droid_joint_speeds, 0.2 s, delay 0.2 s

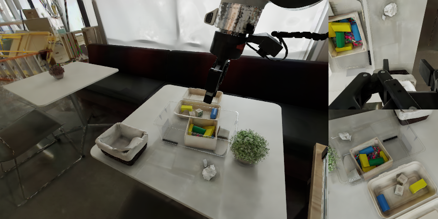R joints 9 -25 1 -148 9 134 -8, 434 96 309, 15 14 -98, -21 97 11, 49. Camera 270 473 542, 56 -61 -56, -77 -64 -7

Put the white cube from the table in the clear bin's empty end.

[-0.25, 0.03, -0.32, -0.32, -0.08, 0.23, -0.36, 0.44]
